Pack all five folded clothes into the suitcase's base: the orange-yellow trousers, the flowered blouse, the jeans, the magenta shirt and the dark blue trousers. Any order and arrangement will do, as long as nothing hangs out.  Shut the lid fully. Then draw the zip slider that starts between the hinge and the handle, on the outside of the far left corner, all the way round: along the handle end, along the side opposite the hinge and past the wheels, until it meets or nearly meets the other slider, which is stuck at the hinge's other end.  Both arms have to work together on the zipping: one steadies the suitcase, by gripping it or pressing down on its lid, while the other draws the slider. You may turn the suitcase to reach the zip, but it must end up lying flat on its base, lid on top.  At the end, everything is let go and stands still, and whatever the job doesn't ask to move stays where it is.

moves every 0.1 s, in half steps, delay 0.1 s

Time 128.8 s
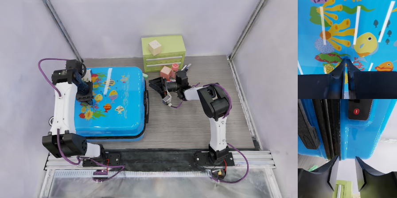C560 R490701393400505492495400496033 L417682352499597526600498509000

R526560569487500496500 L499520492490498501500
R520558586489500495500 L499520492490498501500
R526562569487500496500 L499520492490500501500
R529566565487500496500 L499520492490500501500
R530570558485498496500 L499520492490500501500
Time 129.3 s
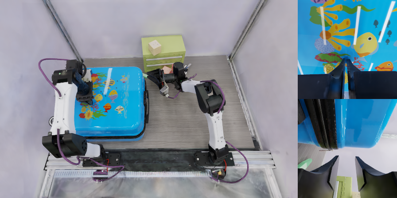C560 R488700405400505493495400496033 L417682352499597526600498509000

R529568563487498496500 L499520492490500501500
R530568558487500496500 L499520492490500501500
R535570546485500496500 L499520492490500501500
R535570533486500498500 L499520492490500501500
R530572524488496498500 L499520492490500501500
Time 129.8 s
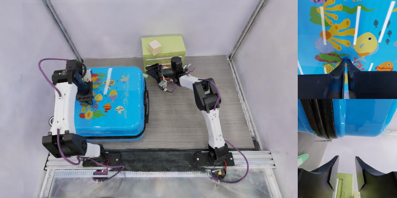C560 R486700414400506493494400496033 L417682352499597526600498509000

R527574516488496498500 L499520492490500501500
R522572513488494498500 L499520492490500501500
R521570509490494499500 L501520492490500501500
R520570509490492499500 L499520492490500501500
R515570508490492499500 L499520492490500501500
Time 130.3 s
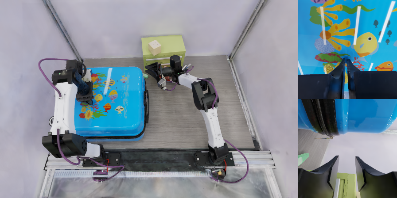C560 R485701417400506492494400497033 L417682352499596526600498509000

R517568506490492499500 L499520492490500501500
R520568501490494497500 L499520492490500501500
R522566497490494497500 L499520492490500501500
R522566497490494497500 L499520492490500501500
R522562497492494499500 L499520492490500501500
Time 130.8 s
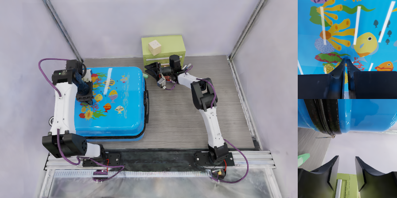C560 R484702418401506491494400498033 L417682352499596526600498509000

R522560497492494499500 L499520492490500501500
R522556499494496499500 L499520492490500501500
R523540503 L499520492490500501500
R518520501 L499520492490500501500
R517506504 L499520492490500501500
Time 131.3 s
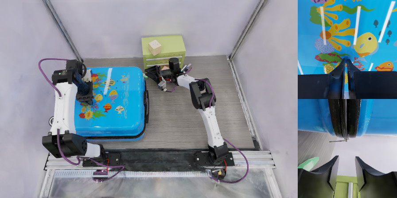C560 R485709417401506487494400500033 L417682352499596526600498509000

R510504503 L499520492490500501500
R502504498 L499520492490500501500
R497500496 L499520492490500501500
L501520492490500501500
R498494500 L501520492490500501500
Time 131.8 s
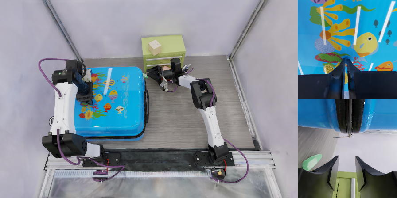C560 R487711417401506488493400502033 L417682352499596526600498509000

R498492502 L499520492490500501500
R498492502 L499520492490500501500
R498492502 L499520492490500501500
R498494502 L499520492490500501500
R498494502 L499520492490500501500
R498494502 L499520492490500501500
R483494492502498500500 L499524492490500501500
R468494486502496498500 L499526492490500501500
R459494480 L499530492490500501500
R459494482 L499530492490500501500
R459492482 L499530492488500502500
R466490487 L499530492486500502500
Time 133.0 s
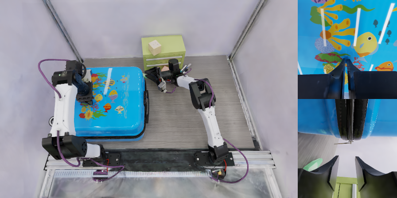C560 R483711414401507486493400502033 L417682352499596529600498509000

R470490490 L499530492486500500500
R475490491 L499530492486500500500
R474490489 L499530492486500500500
R474492488 L501530492486500502500
R472492486 L501530492484500502500
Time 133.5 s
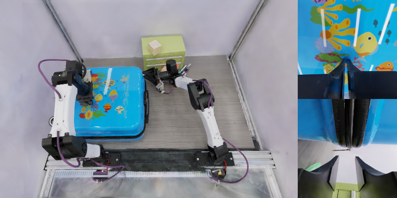C560 R480711414401507486492400501033 L417682352499596529600498509000

R472494486 L501530492486500500500
R476494487 L499530492484500500500
R482492490 L499530492484500500500
R487494494 L501530492484500500500
R489494495 L501530492484500500500
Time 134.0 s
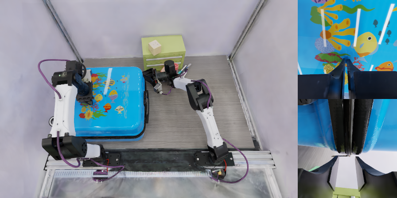C560 R478711412401508486492400501033 L417682352499596529600498509000

R489492495 L501530492484500500500
R489492493 L499530492484500500500
R491492493 L499530492484500500500
R493494493 L499530492484500500500
R495492497 L501530492484500500500
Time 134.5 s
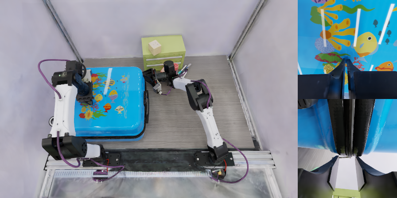C560 R476712412401508486492400502033 L417682352499596529600498509000

R500488500 L501530492484500500500
R502488502 L501530492484500500500
R502488502 L499530492484500500500
R502488502 L499530492484500500500
R502490502 L499530492484500500500
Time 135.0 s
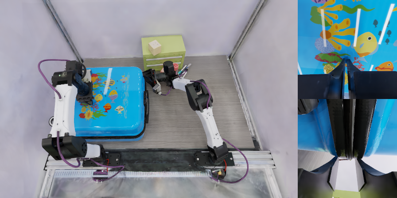C560 R476711411401508486492400501033 L417682352499596529600498509000

R502494502 L501530492484500500500
L501530492484500500500
L501530492484500500500
L499530492484500500500
R502502502500498500467 L499530492484500500500
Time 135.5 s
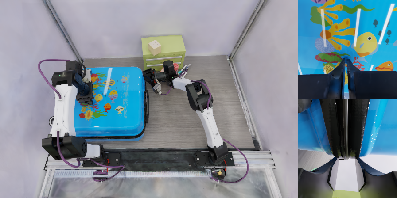C560 R476710411401508486492400501033 L417682352499596529600498509000

R502502502500498500467 L499530492484500500500
R500502502500498500480 L501530492484500500500
R500504502498498498489 L501530492484500500500
R502504502498498498489 L501530492484500500500
R502504502498498498489 L499530492484500500500
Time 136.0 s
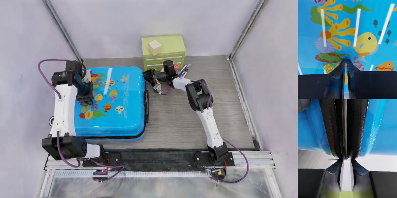C560 R476710412401508486492400500012 L417682352499596529600498509000

R500504502 L499530492484500500500
R500504500 L499530492484500500500
L501530492484500500500
L501530492484500500500
L501530492484500500500
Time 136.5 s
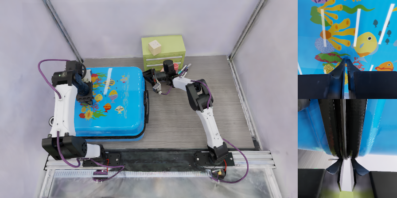C560 R476710412401508485492400501012 L417682352499596529600498509000

L499530492484500500500
L499528492486500500500
L499530492484500500500
L501530492484500500500
L501530492484500500500
L501530492484500500500
L499530492484500500500
L499530492484500500500
R512502496 L499530492484500500500
R521502491 L501530492484500500500
R535504473498500502490 L501530492484500500500
R546504455 L501530492484500500500
R552504428 L499530492484500500500
R546504411494498499490 L499530492484500500500
R534504398493500497490 L499530492484500500500
R523504392495500497490 L501530492484500500500
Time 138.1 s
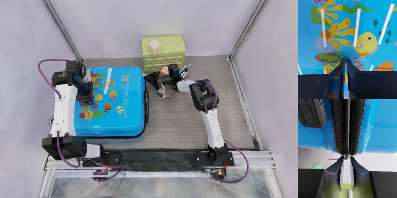C560 R485710401401508490492400500012 L417682352499596529600498509000

R510504387495502495490 L501530492484500500500
R502504383497504494490 L501530492484500500500
R497504393497504494490 L499530492484500500500
R497504391497506494490 L499530492484500500500
R496504389497506496490 L499530492484500500500
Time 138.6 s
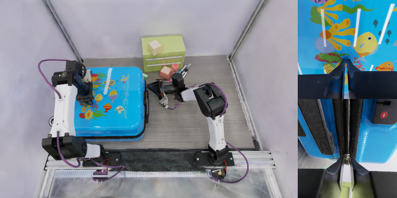C560 R487710387401511496489401501012 L417682352499596529600498509000

R498506387497506496490 L501530492484500500500
R498506383497506496490 L501530492484500500500
R497506381497506496490 L501530492484500500500
R498506385497504496490 L499530492484500500500
R497506381498504498490 L499530492484500500500
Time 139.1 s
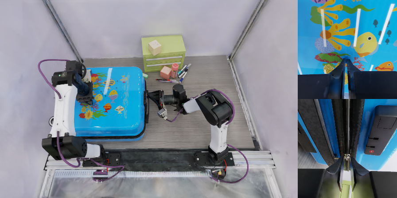C560 R487710371401513505487401502012 L417682352499596529600498509000

R497506379498504498490 L499530492484500500500
R497506381498504498490 L501530492484500500500
R497506377498504498490 L501530492484500500500
R495506376498506500490 L501530492484500500500
R495506380500504500490 L499530492484500500500
